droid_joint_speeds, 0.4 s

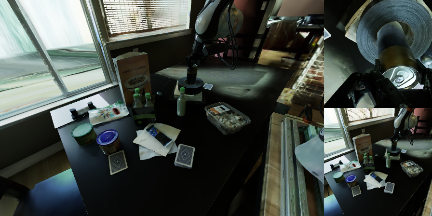R joints -21 17 -3 -131 4 167 -5, 556 -254 200, 28 -12 -95, 37 93 -1, 53. Camera 249 431 463, 51 -63 -59, -80 -60 -4

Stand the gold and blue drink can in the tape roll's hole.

[0.00, 0.02, 0.00, -0.01, 0.00, 0.02, 0.00, 0.61]
